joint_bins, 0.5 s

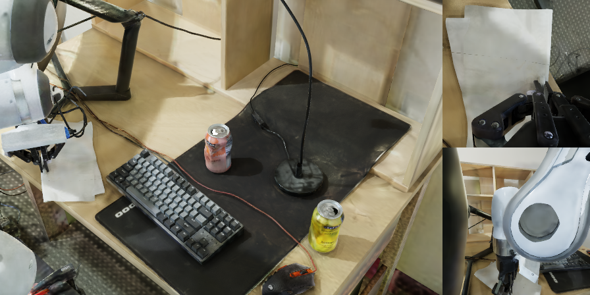R joints 18 24 28 -135 -23 155 7, 328 374 46, -3 -1 -100, -83 56 1, 9. Camera -80 -572 995, 54 48 -69, 66 -75 0

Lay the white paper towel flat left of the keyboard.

135 137 120 131 120 135 134 0
